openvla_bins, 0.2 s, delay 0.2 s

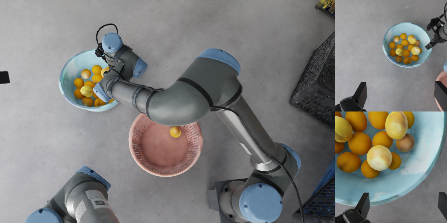R -246 -187 1179, -13 24 96, 69 -68 26, 88. L -442 -82 581, -9 -18 98, 99 -7 8, 88. Camera 1323, 5 -32 -95

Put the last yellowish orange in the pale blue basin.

154 152 136 130 121 92 255 128 128 128 128 128 128 255
